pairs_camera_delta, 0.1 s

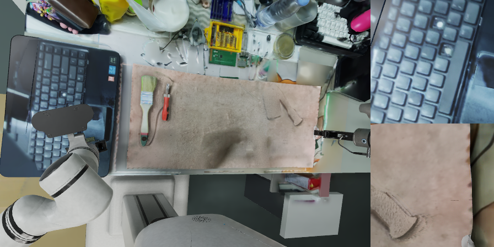R 483 34 897, -41 -7 91, 91 5 41, 9. L -249 56 634, -32 -7 95, 93 -19 30, 36. Camera 712, 32 7 -95

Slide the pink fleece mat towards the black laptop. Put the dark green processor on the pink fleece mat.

R: position x=+0 y=-12 z=-1 rotation rx=+0.3 ry=+0.1 rz=-0.2 grip=-9 | L: position x=+0 y=+0 z=+0 grip=-13
